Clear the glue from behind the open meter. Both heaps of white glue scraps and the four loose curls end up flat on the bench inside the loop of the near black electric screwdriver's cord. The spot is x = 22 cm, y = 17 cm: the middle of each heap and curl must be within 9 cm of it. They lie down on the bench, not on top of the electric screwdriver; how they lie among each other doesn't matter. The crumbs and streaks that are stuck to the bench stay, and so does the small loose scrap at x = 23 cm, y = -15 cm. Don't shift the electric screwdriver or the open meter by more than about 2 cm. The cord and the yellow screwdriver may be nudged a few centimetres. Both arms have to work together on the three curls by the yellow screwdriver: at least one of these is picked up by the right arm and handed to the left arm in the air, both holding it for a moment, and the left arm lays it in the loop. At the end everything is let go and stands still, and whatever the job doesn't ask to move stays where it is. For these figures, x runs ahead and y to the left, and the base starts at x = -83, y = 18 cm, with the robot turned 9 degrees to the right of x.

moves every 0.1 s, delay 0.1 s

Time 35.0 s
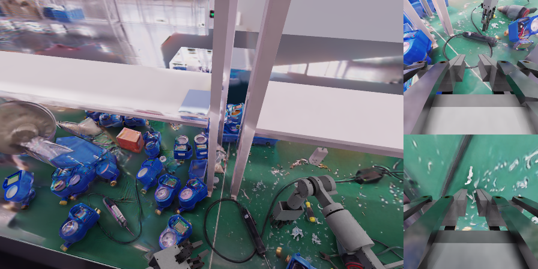C545 R586735335500600501600500498017e611640264 L498696302561565545559500419024e374635233 E500545

hold
R500501500
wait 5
R500499500
R500497500
R500493500
R500491500
R500488500
R500485500
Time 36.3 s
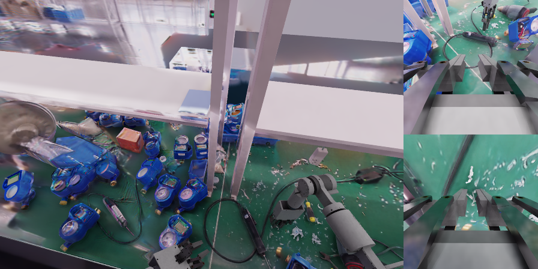C545 R586732335500600501600500498017e611640264 L498696302561565545559500419024e374635233 E500545

R500492500
hold
hold
hold
